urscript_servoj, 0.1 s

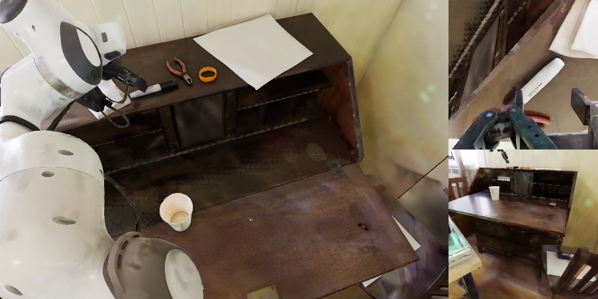R joints 55 47 -38 -55 2 115 56, 730 392 297, 45 -19 -87, 40 92 0, 56. Camera 197 69 837, 55 9 -83, 15 -99 0
servoj([0.9653, 0.8131, -0.6552, -0.9664, 0.0396, 1.9996, 0.9835])
rq_move(92)

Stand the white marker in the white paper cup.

servoj([0.9494, 0.8439, -0.6480, -0.9649, 0.0418, 2.0344, 0.9853])
rq_move(93)
